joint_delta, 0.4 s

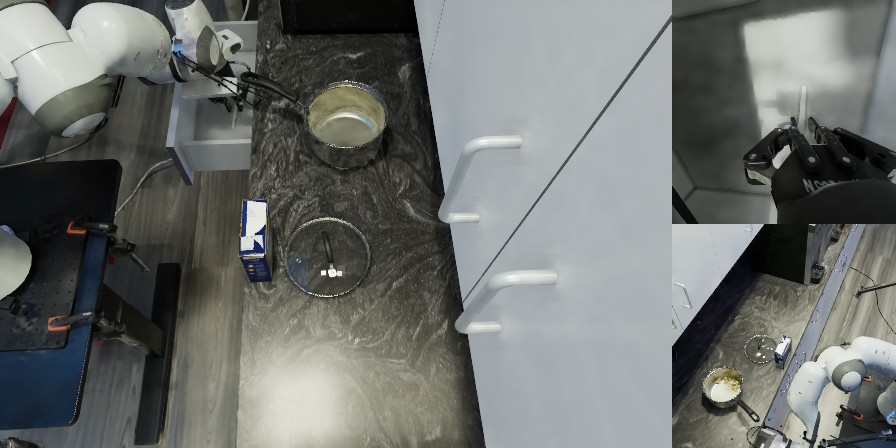R joints 17 64 35 -92 -64 140 3, 458 491 -159, 14 -1 -99, -98 12 -15, 28. Camera 675 -422 880, 3 45 -89, 100 -7 0

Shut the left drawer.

R458431541436528489498499
